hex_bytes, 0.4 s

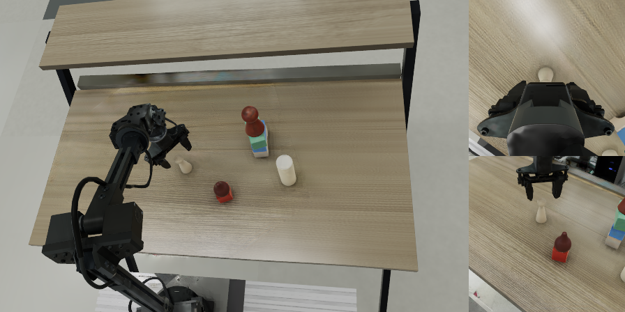R -273 689 334, 0 100 1, 74 0 67, 45. Camera 766, -19 89 41, 98 21 0

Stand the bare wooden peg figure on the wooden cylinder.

80B7F19157FF805802323
